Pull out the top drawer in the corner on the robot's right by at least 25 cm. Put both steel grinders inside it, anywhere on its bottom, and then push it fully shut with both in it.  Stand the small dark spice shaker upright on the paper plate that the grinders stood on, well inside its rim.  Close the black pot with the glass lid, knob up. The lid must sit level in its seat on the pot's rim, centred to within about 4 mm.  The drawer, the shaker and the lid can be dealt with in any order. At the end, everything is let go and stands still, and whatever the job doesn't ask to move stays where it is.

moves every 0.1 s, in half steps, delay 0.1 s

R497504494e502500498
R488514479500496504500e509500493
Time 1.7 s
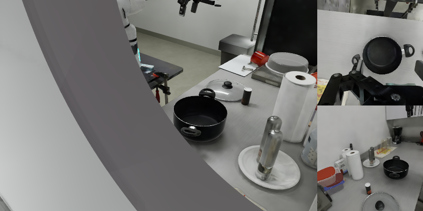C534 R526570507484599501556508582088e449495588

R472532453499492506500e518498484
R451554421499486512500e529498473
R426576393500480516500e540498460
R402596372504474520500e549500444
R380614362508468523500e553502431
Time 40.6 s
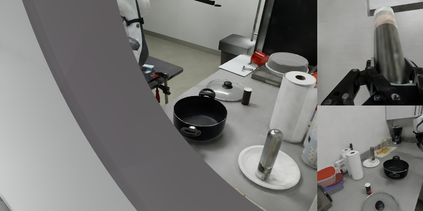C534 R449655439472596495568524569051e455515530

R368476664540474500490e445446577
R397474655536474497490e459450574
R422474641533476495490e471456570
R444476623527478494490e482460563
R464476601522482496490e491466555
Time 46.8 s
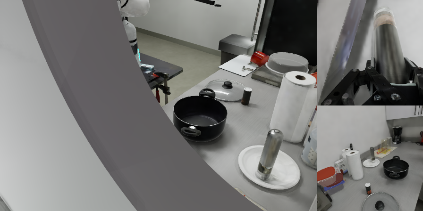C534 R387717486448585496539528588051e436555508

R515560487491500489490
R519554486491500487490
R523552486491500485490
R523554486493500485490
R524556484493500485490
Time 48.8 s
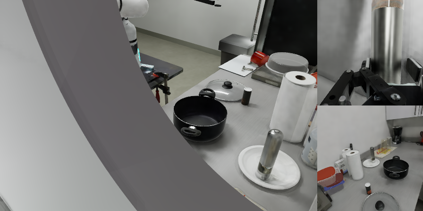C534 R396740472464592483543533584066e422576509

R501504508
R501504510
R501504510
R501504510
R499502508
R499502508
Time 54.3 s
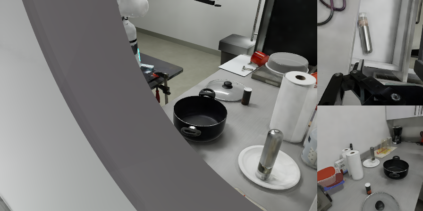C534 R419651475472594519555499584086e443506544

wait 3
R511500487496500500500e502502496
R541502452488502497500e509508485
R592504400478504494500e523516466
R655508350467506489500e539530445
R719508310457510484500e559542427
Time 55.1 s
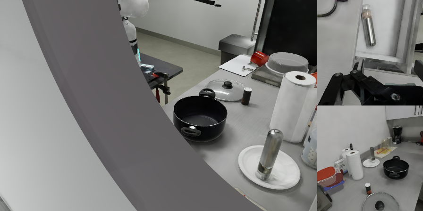C534 R426651466474596513555504584086e445507542

R670510357469508487500e548536440
R707508349466512481500e564546436
R754504337458514474500e583556431
R699502372468512479500e567546446
R761498376466512473500e591556446
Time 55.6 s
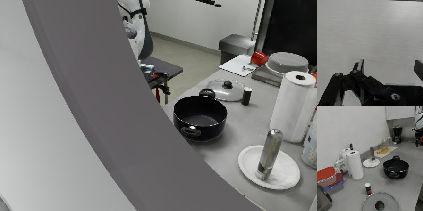C534 R469650437488599490560516578086e456513533

R816490385463514462500e615566453
R743492410471512471500e592554464
R790488433471512465500e613564472
R820478454472514457500e624570484
R738482464479512468500e595556489
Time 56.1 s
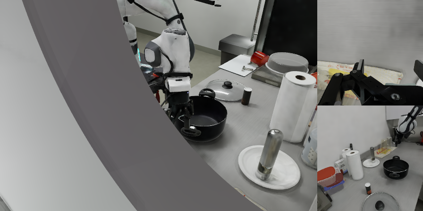C534 R523647422509595471568516571086e474522527

R764480491481510464500e606562500
R764474509481510462500e608564510
R769470523482510458500e609566518
R740474537487506463500e598560521
R668482528490506473500e571548517
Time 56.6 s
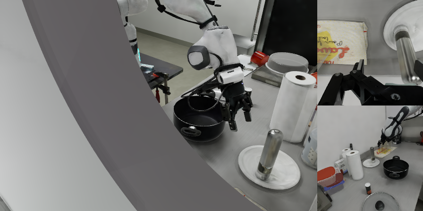C534 R577641426531586460574505567086e493531528

R586490502493504485500e539532508
R526496480495506493500
R497498472494506497500
R492498475494504497500
R497498486
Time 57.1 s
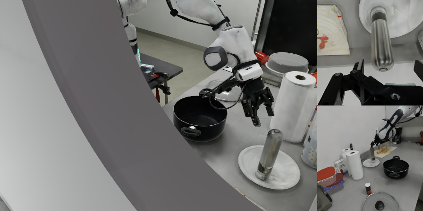C534 R592639429537583458575500566086e501536530

R503498492
R503500494
R502500496
hold
hold
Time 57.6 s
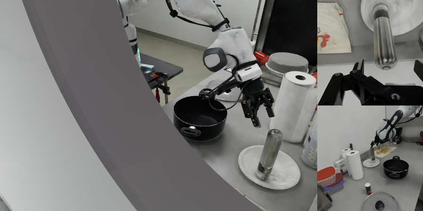C534 R592639428538582456575500566086e501537530

hold
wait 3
R505518494
R511536489
R518554484
R522564478
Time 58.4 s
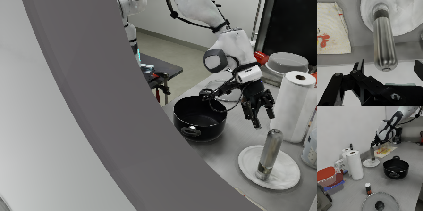C534 R593642427538582456576500565086e502539529

R525562474
R527558472
R527550470
R525544470
R525540470
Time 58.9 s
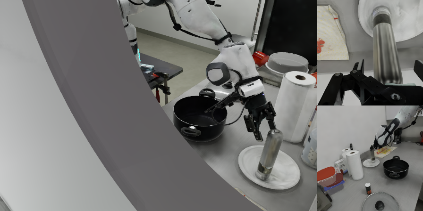C534 R596653424538582456575500566086e505549526

R523536472
R521534474
R518532476
R512524483
R507514489
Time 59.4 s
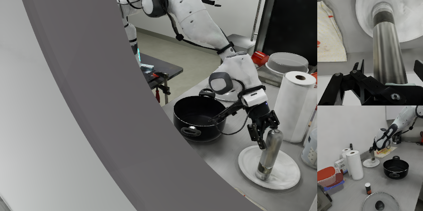C534 R600659420539581455575500566086e507559524

R503506492
R501502494506500505500
R498502496506500505460
R498500498504500502460
R498502500502500500460
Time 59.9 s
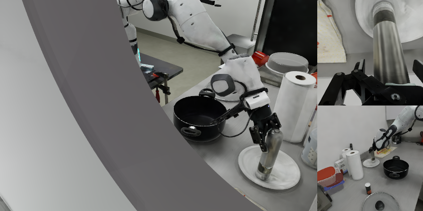C534 R601660419538581456576500566079e507562524

R496504500502500500460
R496504502502500500460
R498502500500500500460
R498502500500500500460
R498502500500500500460
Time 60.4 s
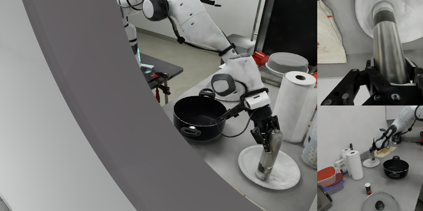C534 R601660419538582456576500565052e507562524

R498502500500500500460
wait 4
R498480500
R498458502
R489432511
R482406520
R475396532
R468394543
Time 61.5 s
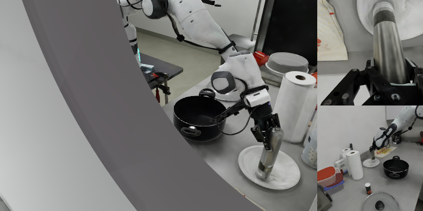C534 R600656418538581456576500565052e507559524

R472418542
R476444538
R483464531
R488474525
R492474519
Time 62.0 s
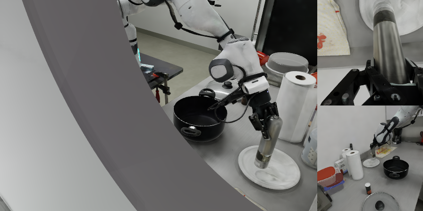C534 R597647422537582457576500565051e505548526

R495470516
R497470514
R497478512
R497492510
R499502506
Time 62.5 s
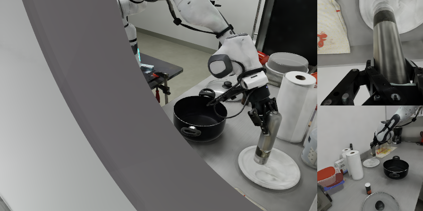C534 R596643423537582456576500565051e504544527

R500508502
R502508498
R503504494
R505502492
R505500492
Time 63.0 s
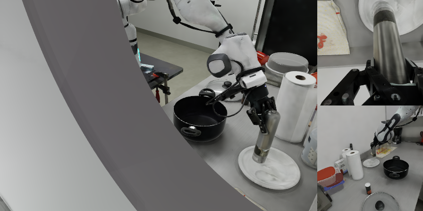C534 R596644425538582457576500565051e503543528

R505500492
R505500492
R505502492
R505502492
R503502494
R503504494
R500504496
R500504498
hold
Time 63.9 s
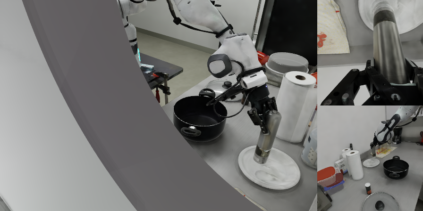C534 R596644424538582456576500565051e504544527

hold
hold
hold
R482502494502500504490e492494497
R432508478503500510490e475482490
R353516456506500523490e446464479
